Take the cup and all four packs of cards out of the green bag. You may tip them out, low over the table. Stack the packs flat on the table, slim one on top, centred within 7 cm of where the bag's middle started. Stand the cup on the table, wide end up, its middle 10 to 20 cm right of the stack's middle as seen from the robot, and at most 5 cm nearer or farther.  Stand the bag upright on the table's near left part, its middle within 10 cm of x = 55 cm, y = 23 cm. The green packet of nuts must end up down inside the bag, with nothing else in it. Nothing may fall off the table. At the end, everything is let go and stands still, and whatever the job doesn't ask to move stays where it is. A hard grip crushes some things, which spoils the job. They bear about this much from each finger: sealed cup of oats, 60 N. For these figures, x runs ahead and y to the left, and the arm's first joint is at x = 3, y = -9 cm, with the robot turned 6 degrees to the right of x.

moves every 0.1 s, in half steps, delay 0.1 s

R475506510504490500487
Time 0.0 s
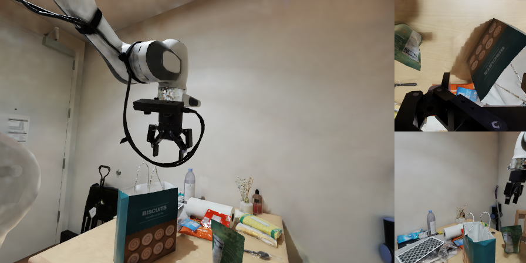C496 R473514380495598519406489533088e422432262

R451510519510478499487
R414524536522456499476
R385534549533438499486
R367554552542418500481
R360570552549404500491
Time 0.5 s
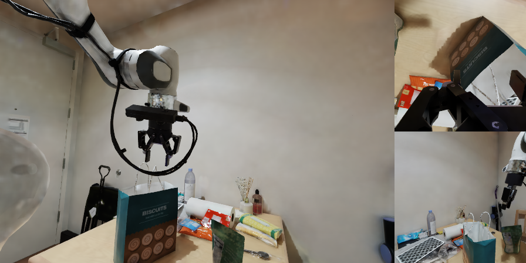C496 R461518387490596525401488510064e426432261

R376588545553400502494
R392602542553400502500
R421600533547412501500
R444594529540424499500
R472562523528448496500
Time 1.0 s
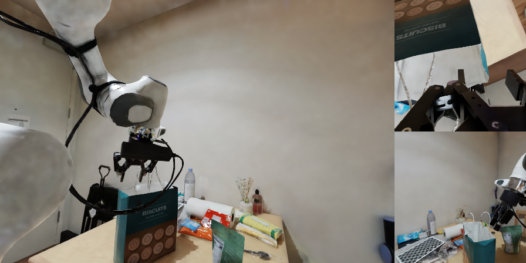C496 R438535395468586540415492448056e441432261

R491534518519468495500
R502510515514484497500
R506496513510492499500
R507492511507496500500
R507492511507498500500
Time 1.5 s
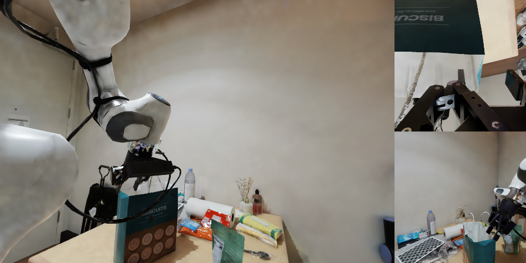C496 R435542396461583540427498432056e449432268

R504492512
R504492509
R503494507
R501496503
hold
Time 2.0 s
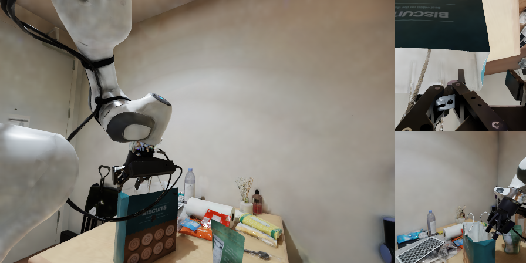C496 R436541397461582542427500432056e450432268

hold
hold
R489520510
R480540521
R469564530
R466586536
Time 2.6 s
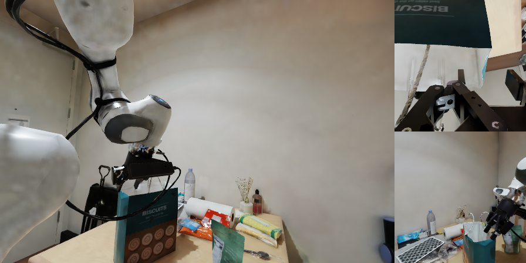C496 R433543399459580544427500432056e451432271

R475580534494498494500
R487564532494498491500
R501536524495498492500
R510516518497500493500
R513504510
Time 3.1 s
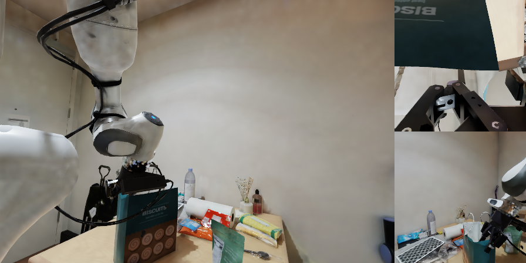C496 R428554403459581542427499431056e452431286

R510502506
R508502502499500497460
R508502502499500497460
R508502502499500497460
R506502501499500497460
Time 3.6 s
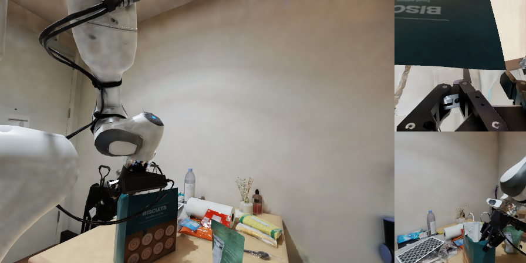C496 R428554404460582542427500431039e451430287

R506504501499500497467
R504504500499500497477
R504502500500500500486
R503502499500500500494
R503502499500500500494
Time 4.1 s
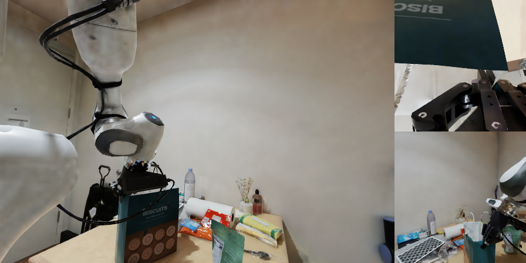C496 R429554404461582542427500431006e451430288

R503502499500500500494
hold
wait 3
R504484498
R505466496497502501494
R504438512492506509494
